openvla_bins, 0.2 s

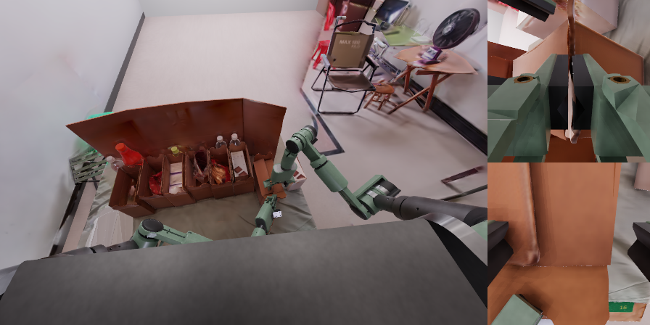R 168 123 836, 0 54 84, 98 -17 11, 74. L 146 172 791, 40 -41 82, 20 91 35, 2. Base. Head -6 57. Camera 926, -1 -54 -84

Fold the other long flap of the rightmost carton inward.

129 132 133 127 128 128 254 128 128 128 128 128 128 0 128 128 128 128 128
